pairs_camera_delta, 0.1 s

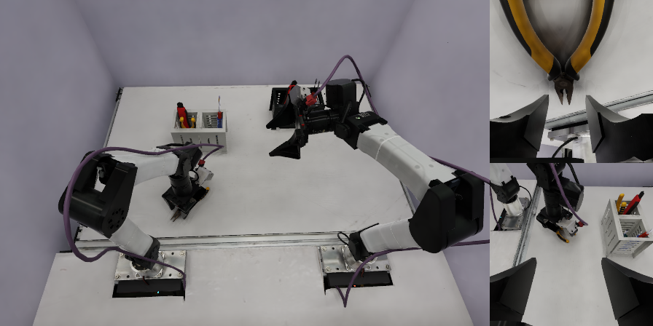R 75 -66 724, -98 14 12, -6 -85 53, 89. L -216 156 880, -4 58 82, 83 47 -30, 49. Camera 858, 2 -53 -85

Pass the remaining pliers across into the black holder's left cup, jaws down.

R: position x=-1 y=+1 z=-2 rotation rx=-0.6 ry=+0.0 rz=-0.3 grip=+1 | L: position x=+4 y=+1 z=+23 rotation rx=+2.4 ry=+0.8 rz=+0.0 grip=-1
